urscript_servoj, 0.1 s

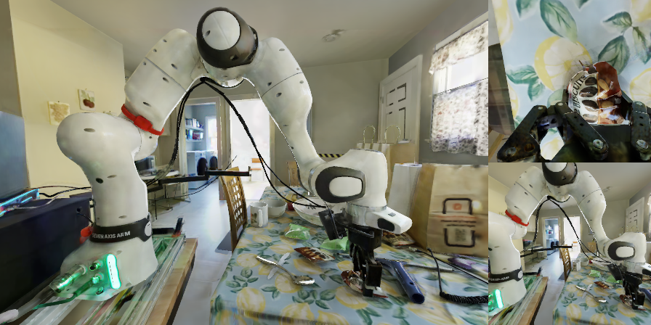R joints -3 39 0 -113 0 153 12, 598 -37 12, -1 0 -100, 28 96 -1, 63. Camera 273 -485 373, 6 99 -8, 100 -6 -3
servoj([-0.0536, 0.6886, -0.0075, -1.9776, 0.0075, 2.6752, 0.2162])
rq_move(73)

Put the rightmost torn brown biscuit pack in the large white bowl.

servoj([-0.0471, 0.5640, -0.0092, -2.0174, 0.0066, 2.5940, 0.2216])
rq_move(190)
